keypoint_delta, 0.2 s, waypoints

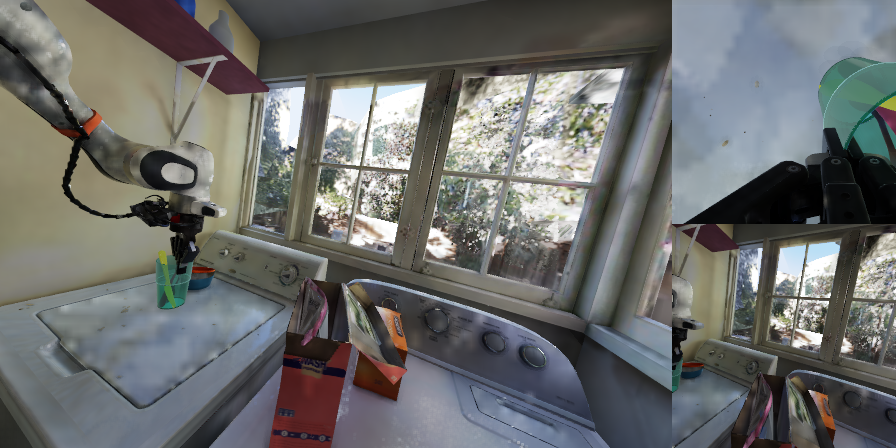R -408 249 534, -5 100 3, -85 -6 53, 4. Camera 418, 1 8 100, 99 -17 0

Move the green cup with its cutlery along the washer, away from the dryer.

R443500536504500498512502494
